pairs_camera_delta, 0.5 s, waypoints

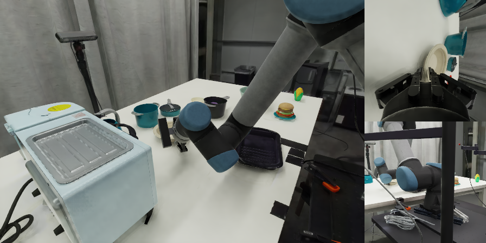R -22 66 755, -20 28 94, -22 -95 24, 19. Camera 435, -3 -89 -46

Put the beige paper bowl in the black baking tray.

position x=-1 y=-26 z=-13 grip=-6
